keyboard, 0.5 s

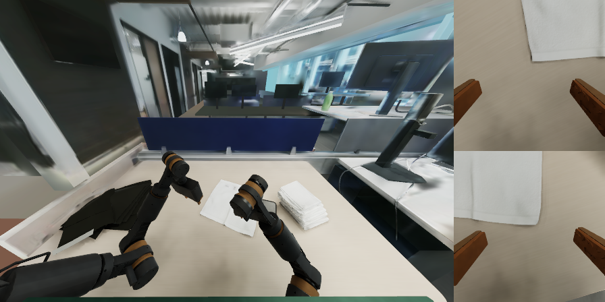R 103 498 333, 8 95 29, 96 1 -28, 72. L -168 503 439, 11 97 21, 88 0 -47, 72. Base. Camera 637, 0 47 88, 100 0 0

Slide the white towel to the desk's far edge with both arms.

B 23 -8 0.0
